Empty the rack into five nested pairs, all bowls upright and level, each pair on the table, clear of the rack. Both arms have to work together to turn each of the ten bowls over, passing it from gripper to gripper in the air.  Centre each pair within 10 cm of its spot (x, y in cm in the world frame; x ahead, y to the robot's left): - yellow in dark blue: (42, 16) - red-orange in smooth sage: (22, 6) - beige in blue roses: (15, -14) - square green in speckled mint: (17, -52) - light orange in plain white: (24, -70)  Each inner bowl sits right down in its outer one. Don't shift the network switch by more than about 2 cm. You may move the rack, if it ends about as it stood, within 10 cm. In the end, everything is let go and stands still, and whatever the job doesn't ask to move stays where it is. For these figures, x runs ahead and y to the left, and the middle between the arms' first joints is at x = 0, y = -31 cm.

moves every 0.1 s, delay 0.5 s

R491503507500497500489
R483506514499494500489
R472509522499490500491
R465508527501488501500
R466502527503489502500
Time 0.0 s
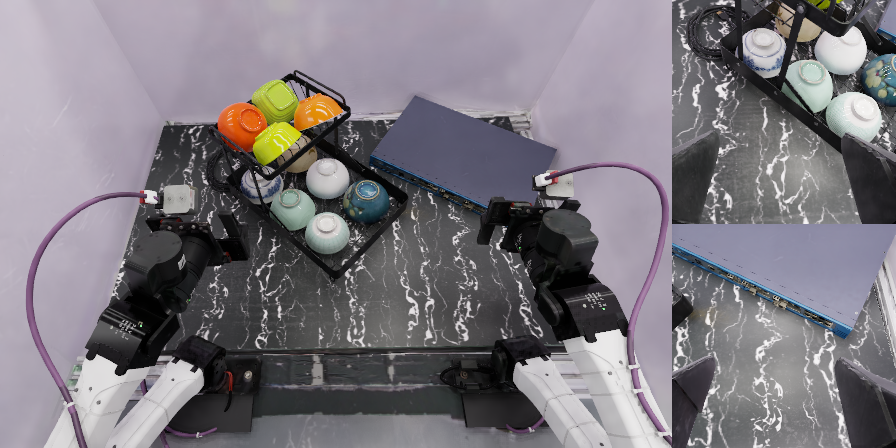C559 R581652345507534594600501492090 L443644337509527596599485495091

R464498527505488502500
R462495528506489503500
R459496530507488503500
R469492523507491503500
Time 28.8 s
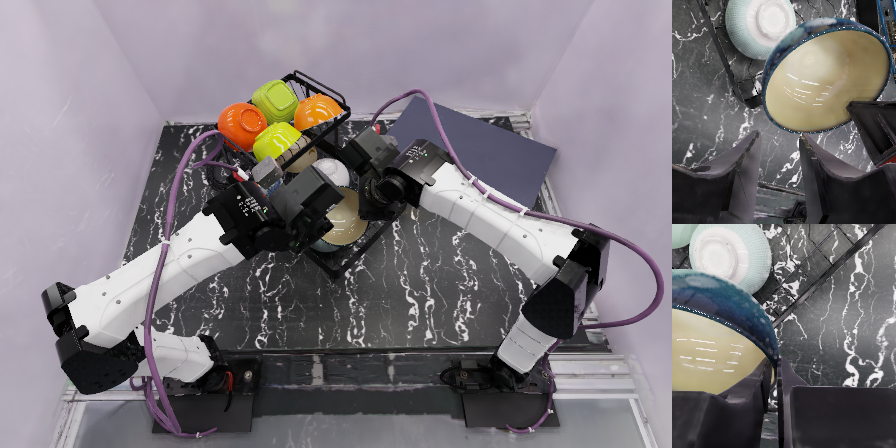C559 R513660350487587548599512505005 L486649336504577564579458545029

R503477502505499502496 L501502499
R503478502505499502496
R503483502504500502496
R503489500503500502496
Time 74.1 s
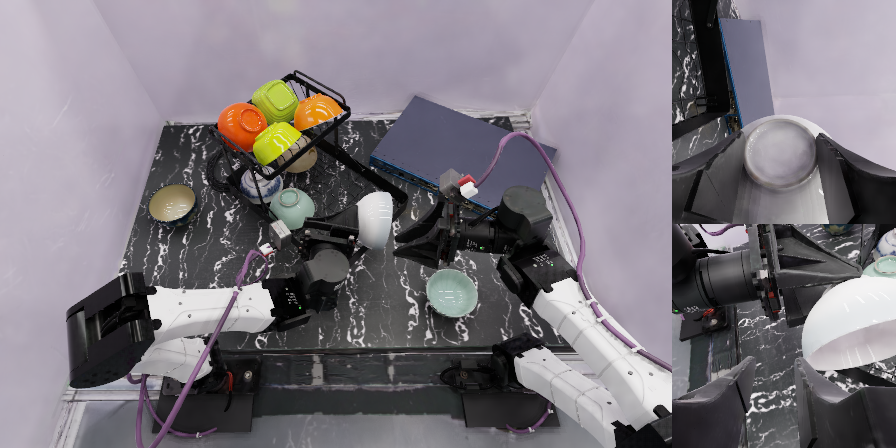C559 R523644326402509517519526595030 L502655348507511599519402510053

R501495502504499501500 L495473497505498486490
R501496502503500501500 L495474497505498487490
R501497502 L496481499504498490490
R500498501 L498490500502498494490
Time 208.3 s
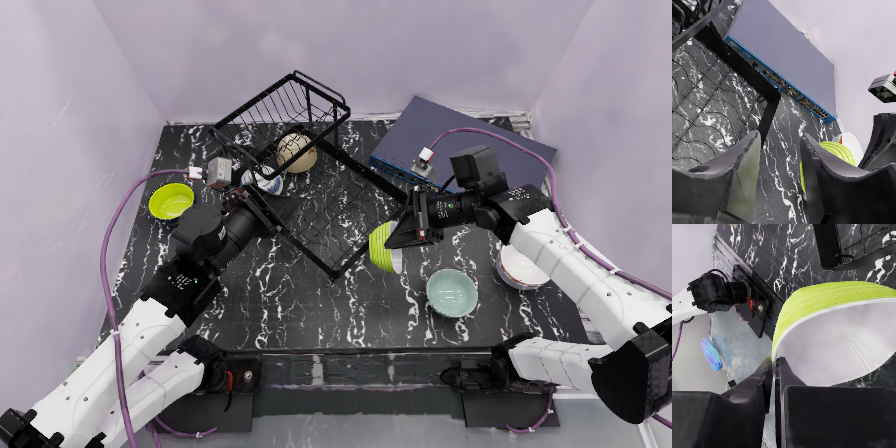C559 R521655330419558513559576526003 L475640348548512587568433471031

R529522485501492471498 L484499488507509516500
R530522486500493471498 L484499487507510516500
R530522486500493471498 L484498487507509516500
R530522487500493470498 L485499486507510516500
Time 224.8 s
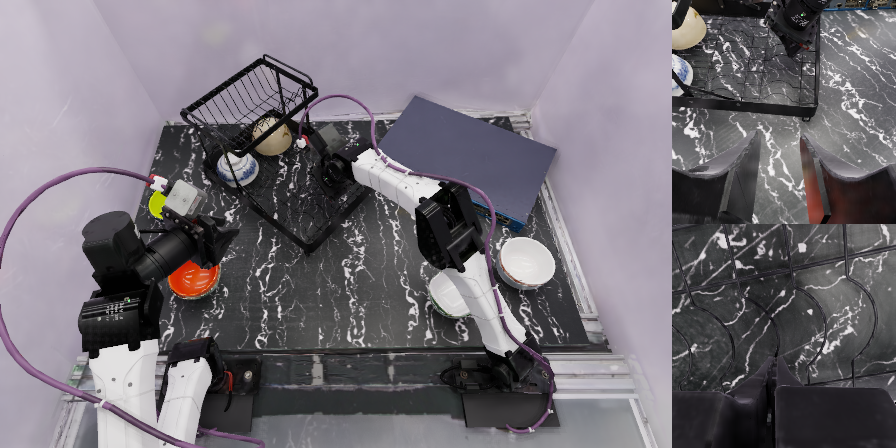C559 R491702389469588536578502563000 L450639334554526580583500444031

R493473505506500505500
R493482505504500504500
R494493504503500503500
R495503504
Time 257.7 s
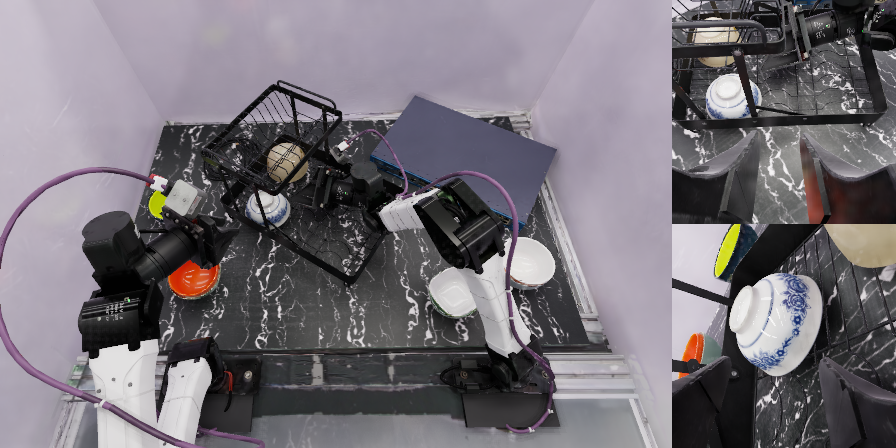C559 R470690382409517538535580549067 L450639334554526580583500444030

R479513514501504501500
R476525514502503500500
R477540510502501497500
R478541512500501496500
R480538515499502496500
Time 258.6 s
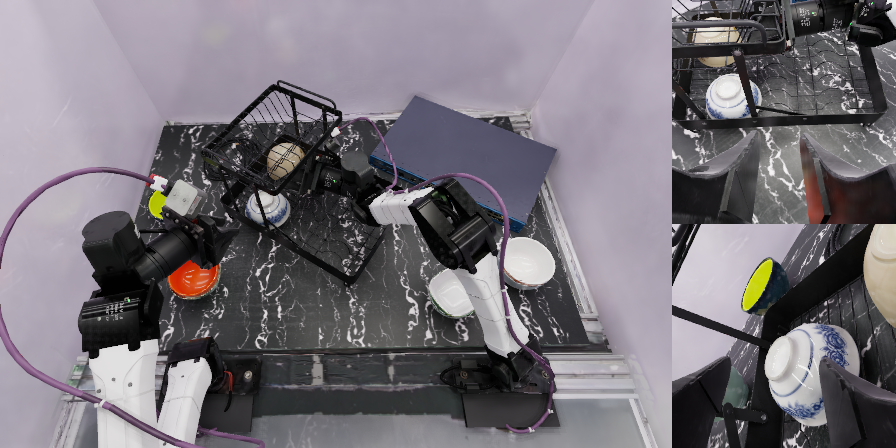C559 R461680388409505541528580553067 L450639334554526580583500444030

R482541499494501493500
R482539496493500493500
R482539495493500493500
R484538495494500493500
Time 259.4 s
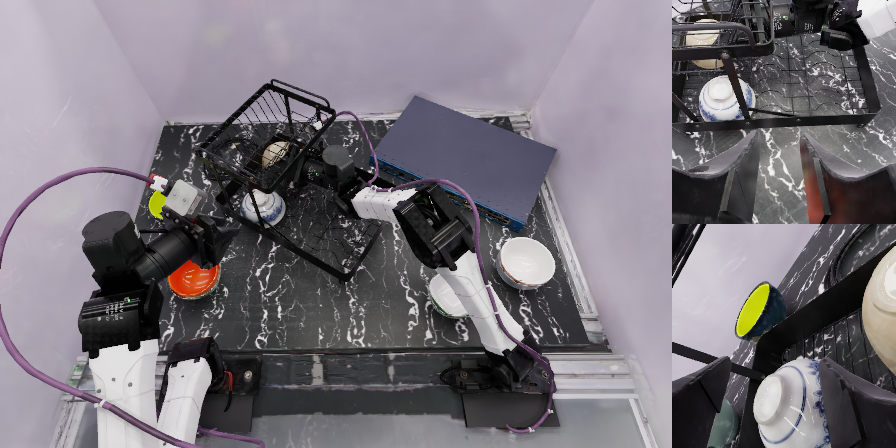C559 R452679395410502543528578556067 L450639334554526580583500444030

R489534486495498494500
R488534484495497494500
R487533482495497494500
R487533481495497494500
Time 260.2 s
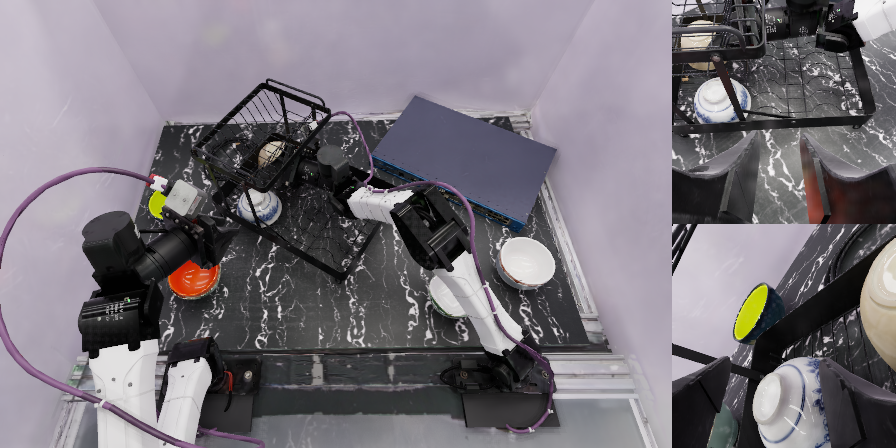C559 R449680395410503544529579555067 L450639334554526580583500444030

R489532483496496494500
R490531484496496495500
R492529486496496495500
R497523492497498496500
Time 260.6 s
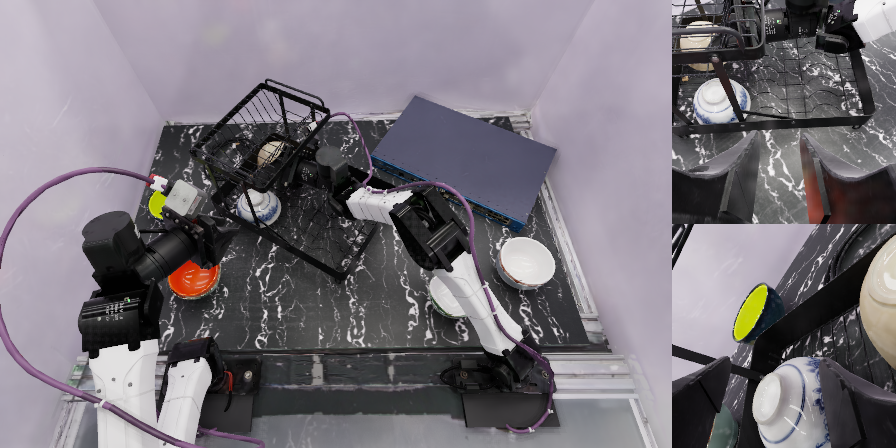C559 R449680395410503544530579554067 L450639334554526580583500444030

R507514506498501498500
R509514508497502498500
R509513508497502498500
R507513506497501498500
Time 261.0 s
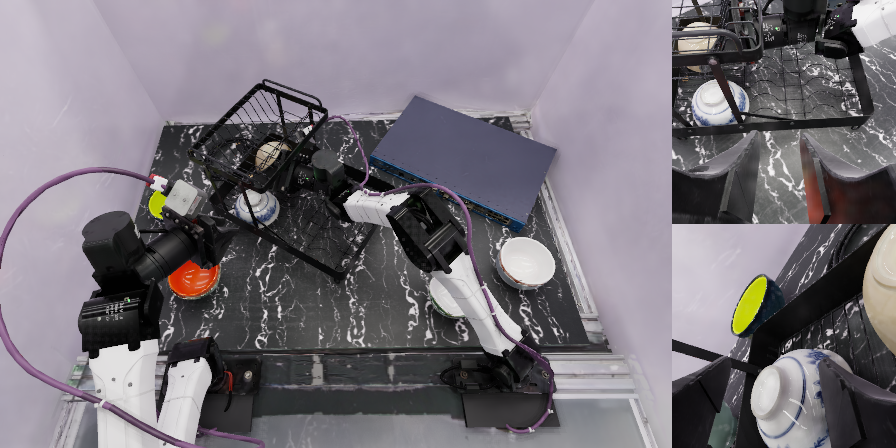C559 R446683391409506541530579554067 L450639334554526580583500444030

R505512504497501498500
R504511502497501498500
R502507500497501498500
R501503499
R500497499
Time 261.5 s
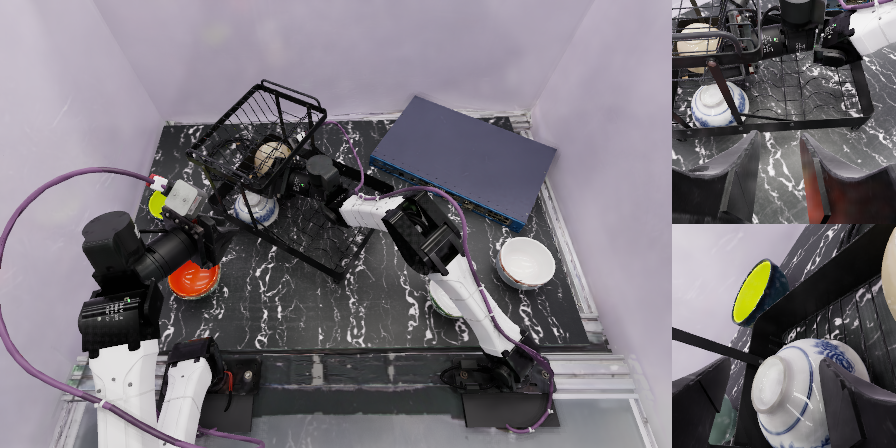C559 R444685389408506539529578555067 L450639334554526580583500444030

R499494499
R498492498
R498492499
R498492499
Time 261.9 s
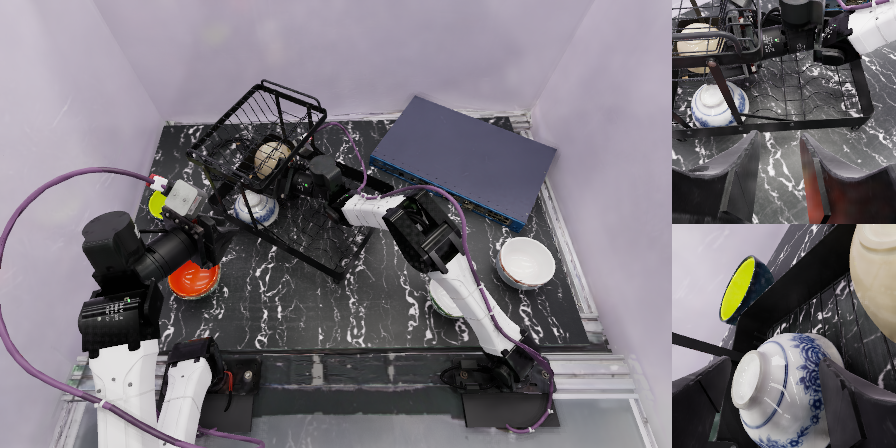C559 R446689390409510540532579553067 L450639334554526580583500444030

R498492499
R498493499
R498493499
R498493499
R497493497
R496493495
R498493494
R500493493
R504492490501498501500
R506488487501496501500
R508486485501495501500
R508484485501494502500
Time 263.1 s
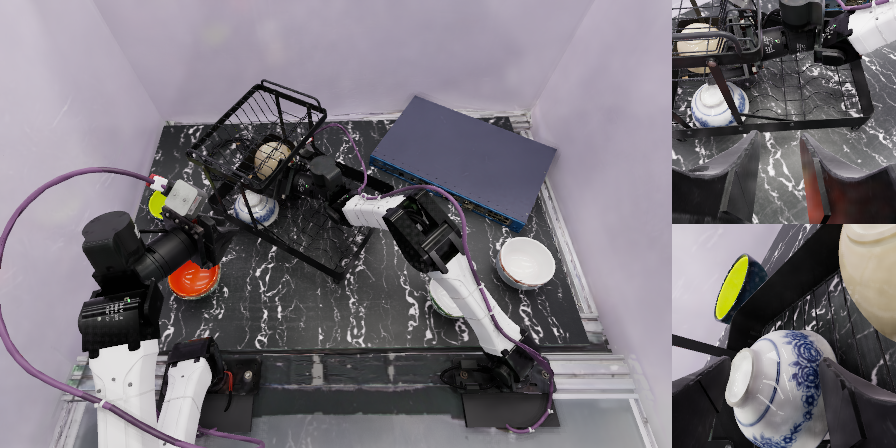C559 R447690391410511541533579551067 L450639334554526580583500444030

R508483484501493502500
R509482485502493502500
R510482485502493502500
R510481485502493503500
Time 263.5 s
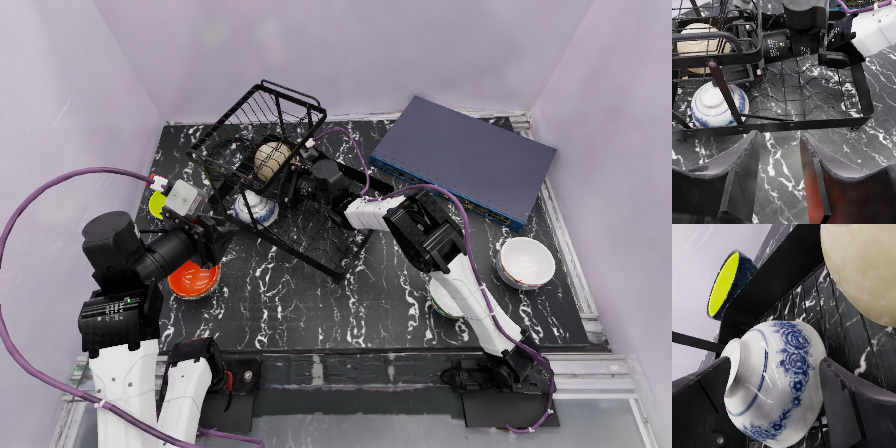C559 R449693390411513543536579550067 L450639334554526580583500444030

R510480486503493503500
R511479488503494503500
R512481489503494503500
R513483488502494502500
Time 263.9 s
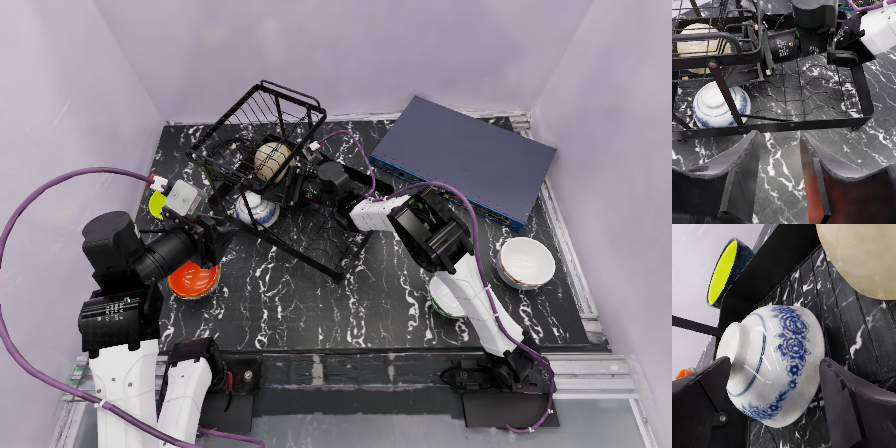C559 R453693387410516541536580548067 L450639334554526580583500444030

R514483493503496502500
R515483495503498502500
R515483496503499502500
R515483497504499502500
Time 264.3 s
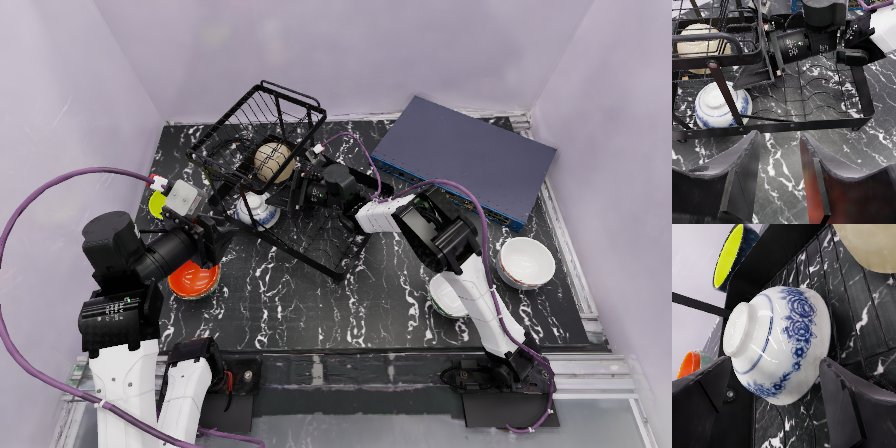C559 R456693382408516537534580549067 L450639334554526580583500444030

R516482498504499502500
R517482498504499502500
R519483509504499502500
R520484519504500502500
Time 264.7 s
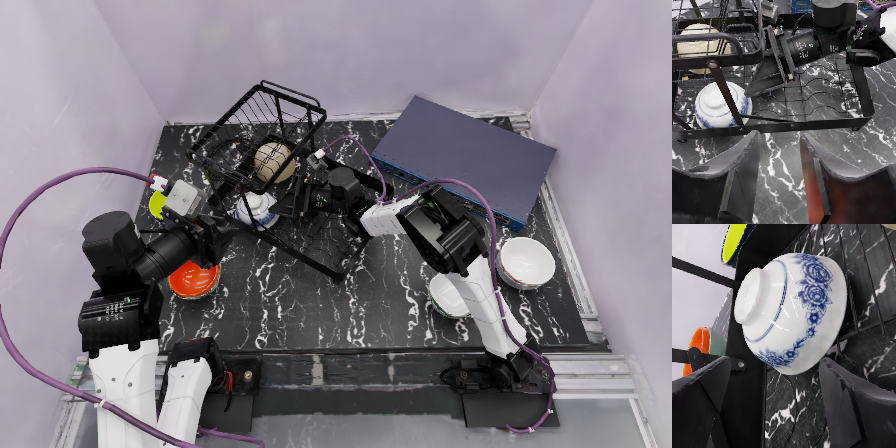C559 R458693376407518531532581549067 L450639334554526580583500444030

R518484523505501503500
R520485528505502502500
R520486529505503502500
R517486526505502502500
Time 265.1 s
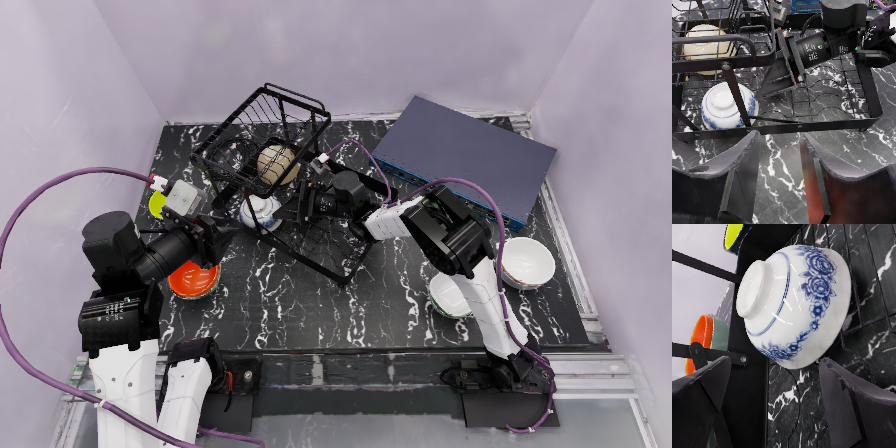C559 R461693372406519529531582548067 L450639334554526580583500444030

R513486524506502502500
R512485521507502502500
R514485520507503502500
R516485520507504502500
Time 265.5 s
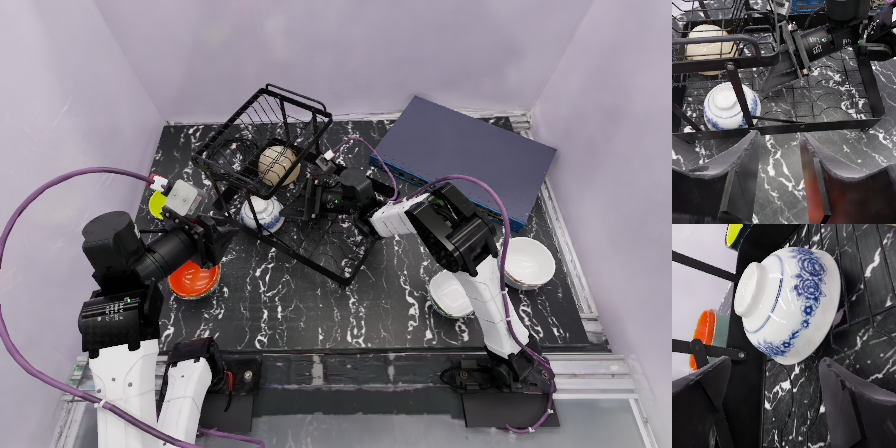C559 R465693374406519527530582548067 L450639334554526580583500444030

R518486520507504502500
R518486520507505502500
R517486520507505502500
R516487521507506501500
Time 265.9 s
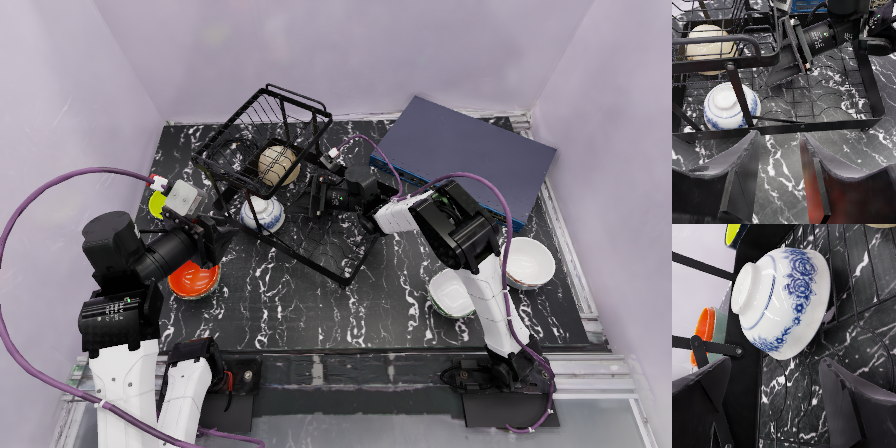C559 R467693375405519525529583547067 L450639334554526580583500444030

R515487522507506501500
R515487522507506501500
R514487522507506501500
R513488521507506501500
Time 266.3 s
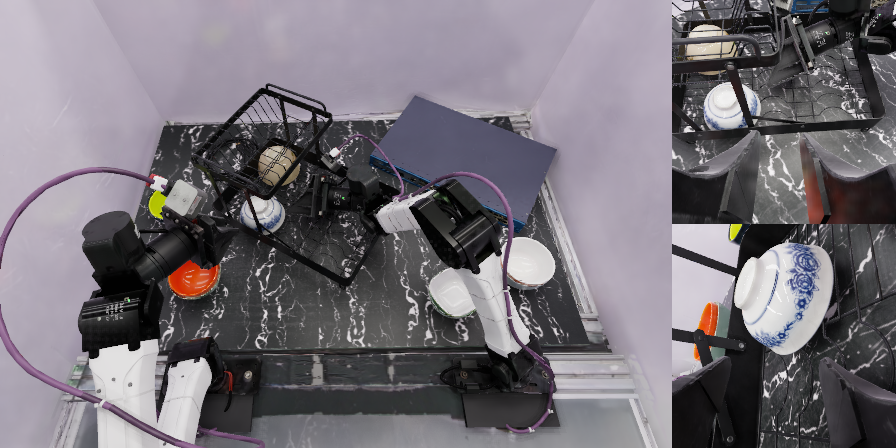C559 R468692374404518523527583548067 L450639334554526580583500444030

R506487513506504502500
R496487501505500502500
R492488495503498502500
R493492494502498502500
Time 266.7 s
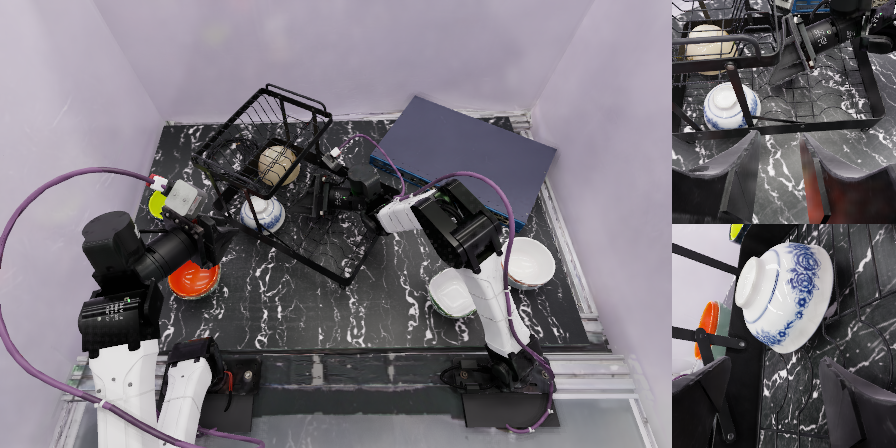C559 R469692376405518524528583548067 L450639334554526580583500444030

R493495495
R495498496
R498500499
hold
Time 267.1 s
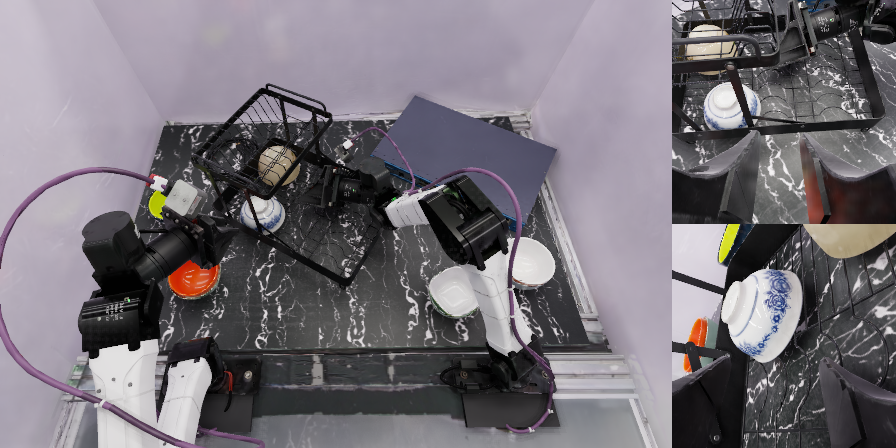C559 R474691382407517531532581549067 L450639334554526580583500444030

hold
hold
R495501500500502500493 L496498508497495497509
R490500498501503501493 L493495516493490494509
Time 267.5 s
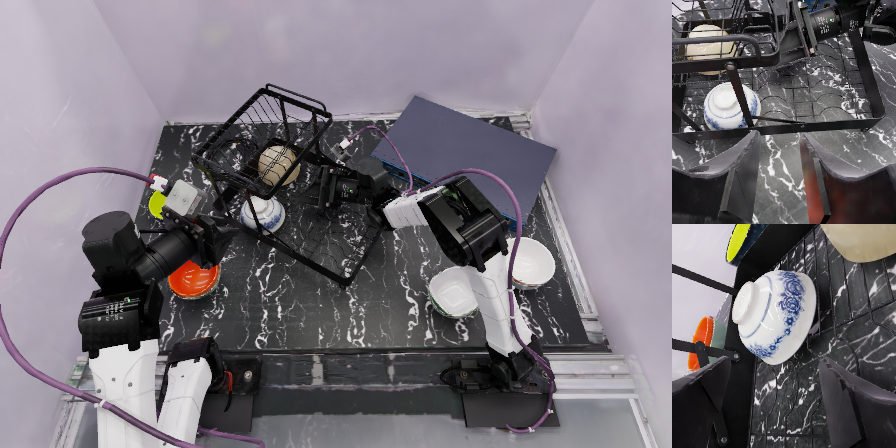C559 R472689381406515530529580552067 L450639334554526580583500444030

R485500501501503499495 L489492524490484491507
R481500502500502498500 L487487529489480489500
R479501507499502498500 L485483529490477489500
R479503512499502498500 L484481527491476489500
R480511513497502497500 L484481524491475489500
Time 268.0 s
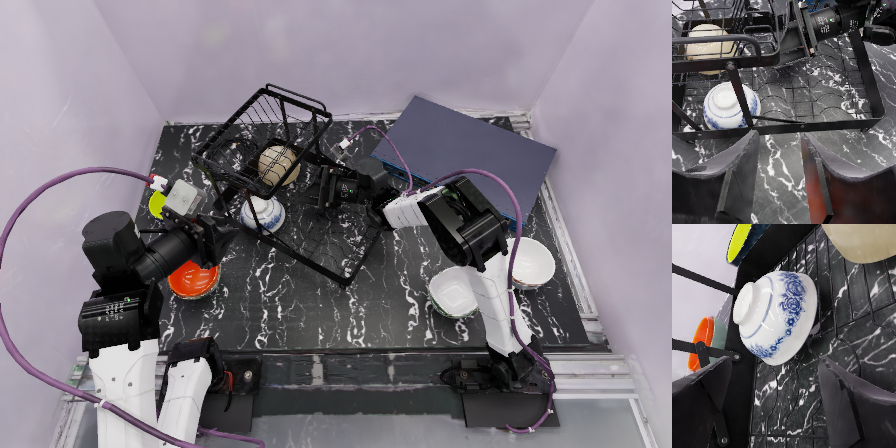C559 R472689381406515531530580552063 L450639334554527580583498445035

R481523512495502495500 L484483522491474488500
R481532511494502495500 L486485520491473488500
R481533510493501496500 L486488518490473488500
R483530510494501497500 L486489516490473488500
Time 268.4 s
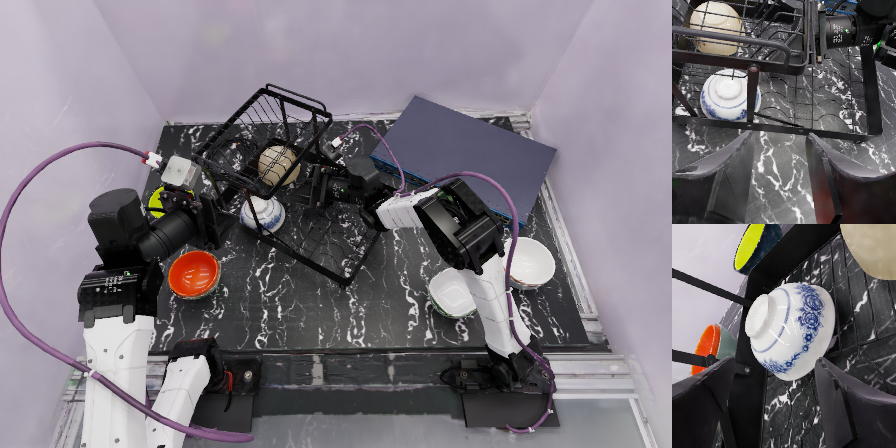C559 R466684380406512532529579555061 L447639341544534583590483459039

R484527510495501498500 L485490515490472488500
R488524509495501498500 L485491514490472488500
R489524508495501498500 L486493513490472488500
R493524505495501498500 L487491511491472488500
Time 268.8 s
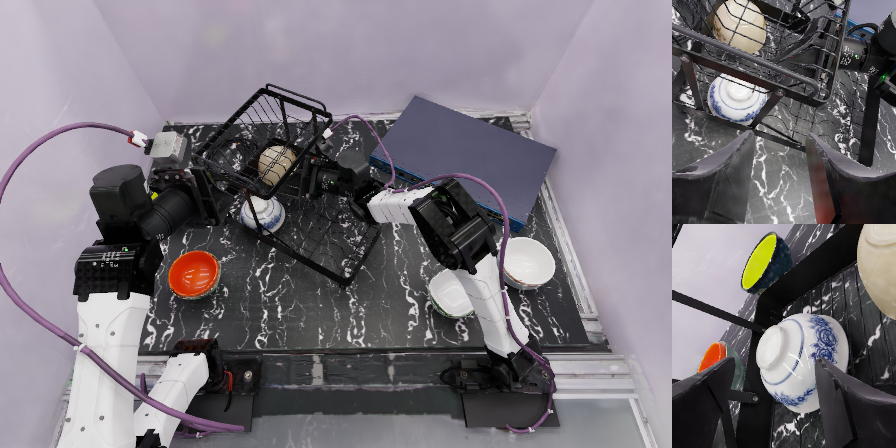C559 R460681384406510533528578556061 L444635348530539587594471481039

R495525503495501497500 L487492511491472488500
R497525501494501497500 L488494510491471488500
R497524501495501497500 L488496509491471489500
R498524502495501497500 L489498507491471489500
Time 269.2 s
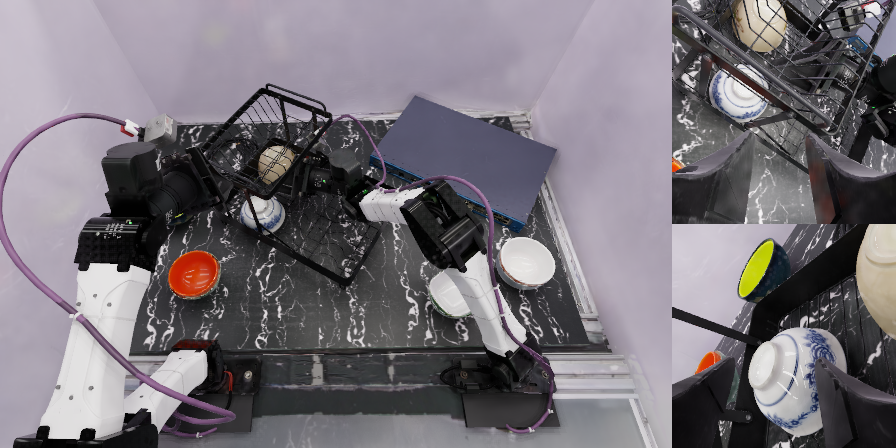C559 R456683386406509532527578557061 L442635353517547587592462503039

R498524502495501497500 L489498506492471489500
R498522501495501497500 L489499505492471490500
R499516500496501497500 L490500504492471490500
R499505500 L490502503491471490500
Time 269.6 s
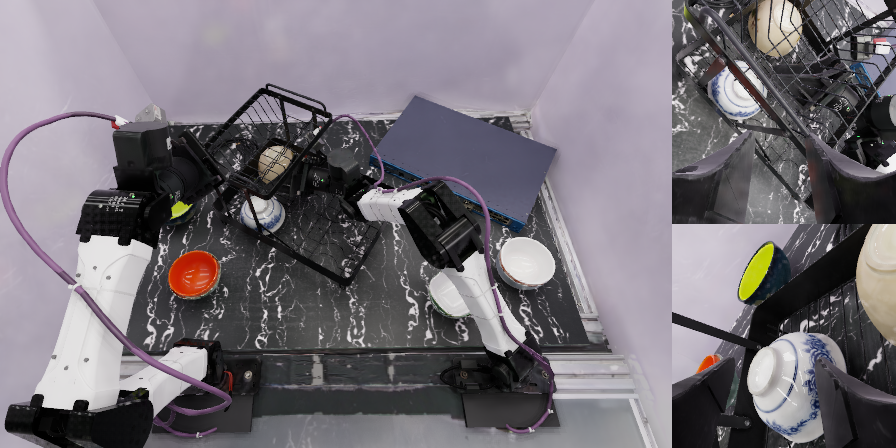C559 R455683387406508533526578557061 L441634357501556583583453530039

R499497501 L490503501491470491500
R500495501 L490509502493477494500
R500496501 L492514504496484497500
R501497500 L491516504498490500500
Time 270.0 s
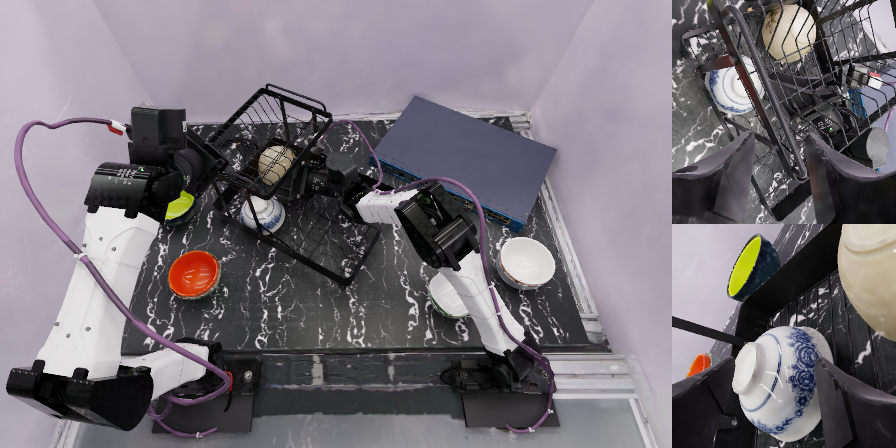C559 R455689387406512533529580553061 L440634361489564576568449553039

R501497500 L492517506499493501500
R501497500 L493513507500495502500
R501498500 L494509508501496502500
R501498500 L495508509502496502500
